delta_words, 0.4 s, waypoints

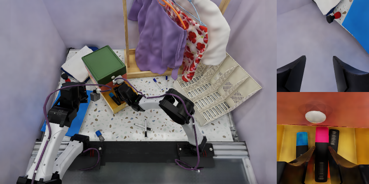R -123 917 516, -53 44 73, 81 -1 59, 27. L -341 707 417, -20 54 82, -2 83 -55, 55. Camera 968, 0 87 49, 100 0 0

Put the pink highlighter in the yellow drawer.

R left 6 down 1 near 2 cw 1 open 11 L right 0 open 1
